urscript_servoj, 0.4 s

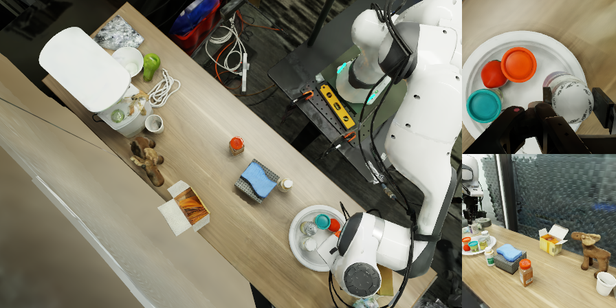R joints 32 24 4 -102 12 123 70, 497 400 145, -16 14 -98, 66 75 0, 39. Camera 677 96 1165, -12 -15 -98, -78 62 0
servoj([0.5553, 0.4274, 0.0618, -1.7825, 0.2009, 2.1418, 1.2160])
rq_move(135)

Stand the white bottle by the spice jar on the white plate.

servoj([0.5536, 0.4505, 0.0661, -1.8102, 0.2025, 2.1968, 1.1962])
rq_move(255)
